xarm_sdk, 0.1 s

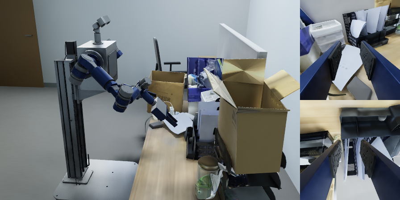R 504 -226 230, 71 7 -70, -2 100 8, 31. L 336 207 241, 93 -33 -17, -36 -92 -16, 31. Camera 520 -1775 940, -10 93 -34, 99 10 0
right.set_servo_cartesian([504.5, -225.6, 230.3, 173.6, 44.8, 176.6])
right.set_gripper_position(307)
left.set_servo_cartesian([335.7, 207.3, 240.7, -136.3, -76.6, -64.3])
left.set_gripper_position(302)

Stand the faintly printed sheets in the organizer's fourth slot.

right.set_servo_cartesian([489.9, -226.8, 232.3, 173.4, 44.9, 176.3])
right.set_gripper_position(343)
left.set_servo_cartesian([335.0, 205.2, 240.3, -134.7, -76.6, -65.8])
left.set_gripper_position(291)
